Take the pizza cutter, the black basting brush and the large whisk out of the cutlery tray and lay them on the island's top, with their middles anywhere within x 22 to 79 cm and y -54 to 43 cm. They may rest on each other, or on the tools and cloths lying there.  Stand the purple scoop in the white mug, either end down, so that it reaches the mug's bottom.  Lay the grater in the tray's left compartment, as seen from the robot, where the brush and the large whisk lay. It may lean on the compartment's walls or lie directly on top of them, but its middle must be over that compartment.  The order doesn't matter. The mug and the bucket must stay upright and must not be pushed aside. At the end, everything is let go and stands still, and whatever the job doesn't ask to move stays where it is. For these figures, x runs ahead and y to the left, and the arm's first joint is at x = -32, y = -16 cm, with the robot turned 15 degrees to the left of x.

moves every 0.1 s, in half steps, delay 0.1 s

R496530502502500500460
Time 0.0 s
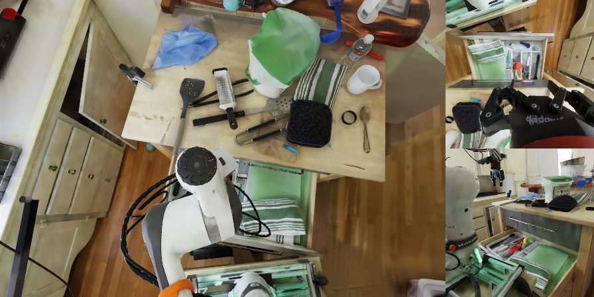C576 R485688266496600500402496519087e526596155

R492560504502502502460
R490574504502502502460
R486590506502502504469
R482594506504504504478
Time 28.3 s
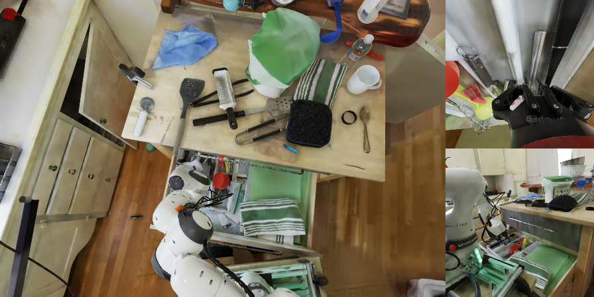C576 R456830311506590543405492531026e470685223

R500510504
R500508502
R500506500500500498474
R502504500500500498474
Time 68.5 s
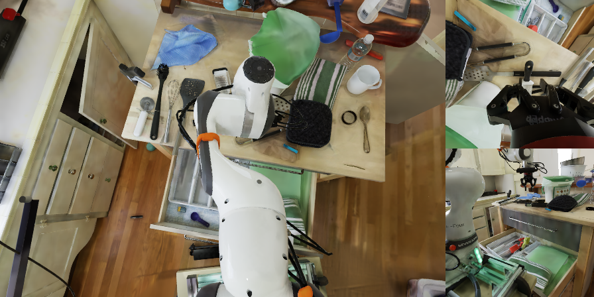C576 R511700331492599512402495480052e514607206

hold
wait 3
R496520500
R494542500
R490564500
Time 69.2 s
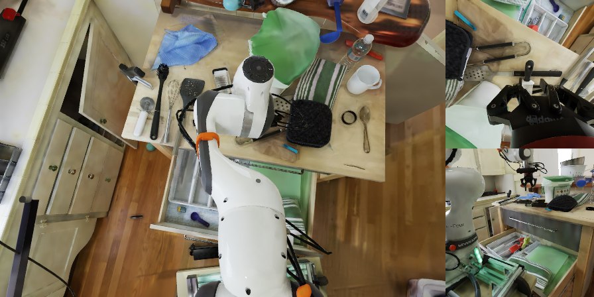C576 R511701331492599512402495480052e513607206

R488580502
R486590506
R486590510504498504500
R488584510506498504500
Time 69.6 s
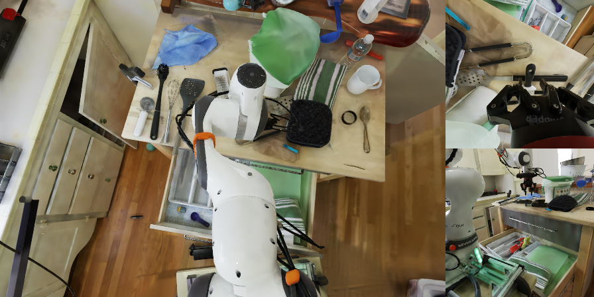C576 R510711331494599510402496481052e511610209

R490576512506498504500
R490562510506498506500
R492550508506496506500
R494530506506496506500
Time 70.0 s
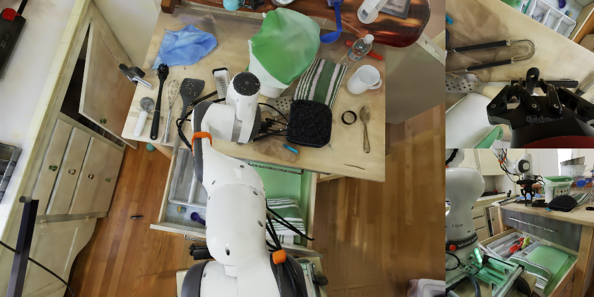C576 R509722332495599510402497481052e509613214

R494514504506496506500
R494504504506496506500
R494500504506498506500
R494500504506498506460
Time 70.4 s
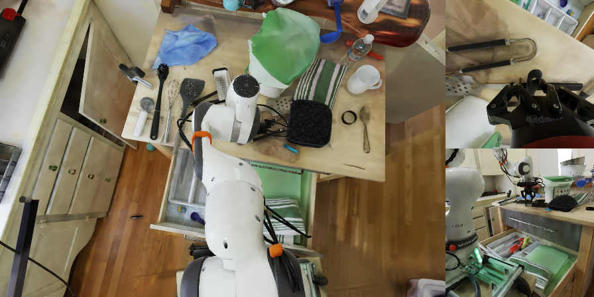C576 R509725332495599510402497481052e508615215

R492500504506498506460
R494500500506498504460
R496502496504498502461
R498500494502498502471
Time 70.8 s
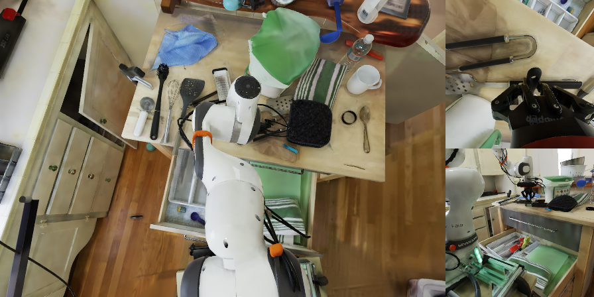C576 R509725334493599512402495480029e508615215

R498500492500498502472
R498498490498500500472
R498498492498500500472
R498498492
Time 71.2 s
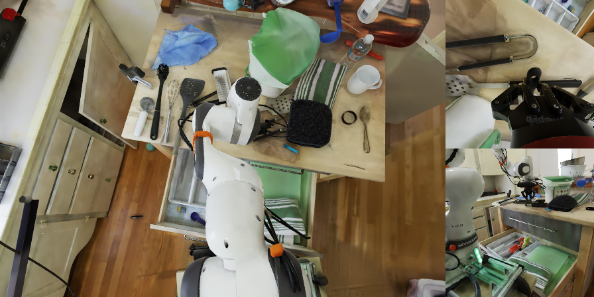C576 R509725333492599513402495479028e508614215

R500498494
R500498496
hold
R500476496
